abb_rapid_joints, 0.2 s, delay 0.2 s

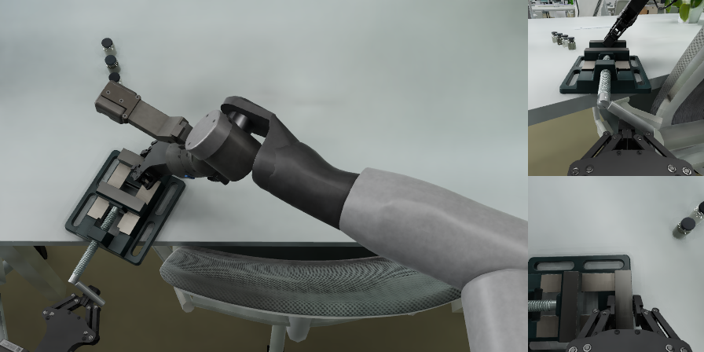R joints 77 1 -97 -61 79 40 3, 499 192 46, 26 56 -78, 91 -42 -1, 21. L joints 43 12 -16 -99 -20 -29 -41, 306 256 -3, 90 -43 -6, -43 -90 -1, 0. Camera 146 -6 867, 38 1 -93, 3 -100 0
T_ROB_R: MoveAbsJ [77.2,0.8,-97.1,-61.0,79.2,39.5,2.9], vmax, fine, tool0;
T_ROB_R: g_MoveTo 20.8;
T_ROB_L: MoveAbsJ [42.9,11.8,-15.7,-98.5,-20.2,-28.5,-41.4], vmax, fine, tool0;
T_ROB_L: g_MoveTo 0.0;

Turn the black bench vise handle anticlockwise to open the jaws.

T_ROB_R: MoveAbsJ [77.2,0.8,-97.1,-61.0,79.2,39.5,2.7], vmax, fine, tool0;
T_ROB_R: g_MoveTo 14.2;
T_ROB_L: MoveAbsJ [50.0,11.6,-18.6,-112.5,-21.8,-21.4,-40.0], vmax, fine, tool0;
